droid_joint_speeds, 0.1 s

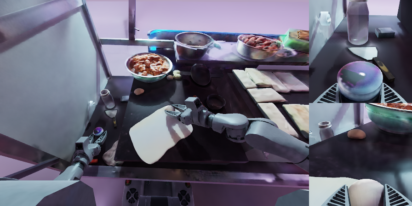R joints -68 -64 -16 -135 49 -26 -3, 455 -56 44, 61 60 -52, 70 -71 0, 53. L joints 90 -13 -31 -106 3 -1 -30, 366 392 -120, 88 5 -47, 6 -100 0, 62. Base. Head 0 50. Camera 53 23 580, 64 2 -77, 3 -100 0

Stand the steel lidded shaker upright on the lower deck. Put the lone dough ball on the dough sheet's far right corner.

[0.00, 0.00, -0.01, 0.00, 0.00, 0.00, 0.00, 0.58, 0.00, 0.00, 0.00, 0.00, 0.00, 0.00, 0.00, 0.60, 0.000, 0.000, 0.00, 0.00, 0.00]
